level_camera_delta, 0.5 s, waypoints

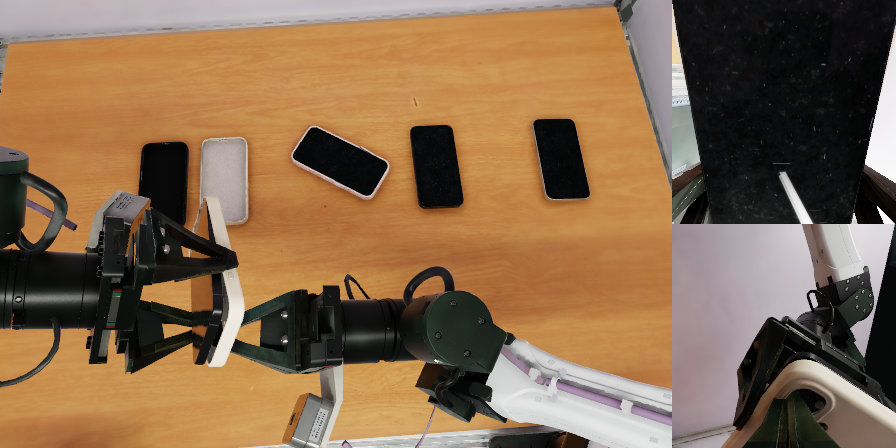R -97 468 75, -96 -28 -7, 29 -96 -2, 0. L -110 455 107, 88 46 8, 35 -77 53, 75. Camera 816, -1 94 35, 100 1 0

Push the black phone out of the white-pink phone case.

R483494496500496501500 L503498499500503498485
